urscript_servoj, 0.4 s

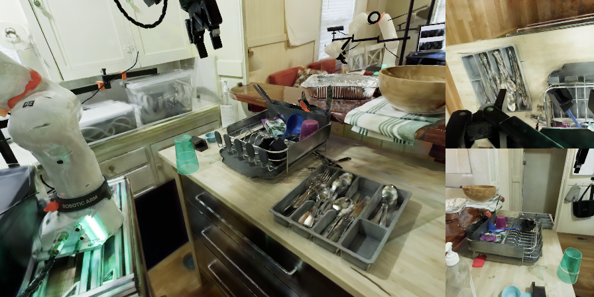R joints -1 -37 3 -134 -13 103 -2, 385 -45 441, 11 -25 -96, -8 96 -26, 85. Camera 172 -647 495, 30 84 -44, 92 -38 -10
servoj([-0.0201, -0.6488, 0.0499, -2.3390, -0.2318, 1.8004, -0.0419])
rq_move(0)

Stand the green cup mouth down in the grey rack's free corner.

servoj([0.0170, -0.6658, 0.0860, -2.4252, -0.1777, 1.8422, -0.0073])
